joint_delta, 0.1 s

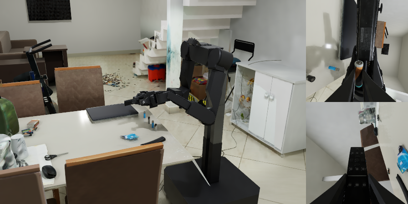R joints -8 3 19 -97 -108 -11 10, 482 -23 174, 85 53 8, -4 21 -98, 35. L joints 20 -12 -23 106 91 42 -48, 444 9 177, 40 -84 -36, 10 -35 93, 12. Camera 994 1682 813, -33 -88 -34, -94 35 0

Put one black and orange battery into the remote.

R499499501500498499501465 L520492485471519476455488
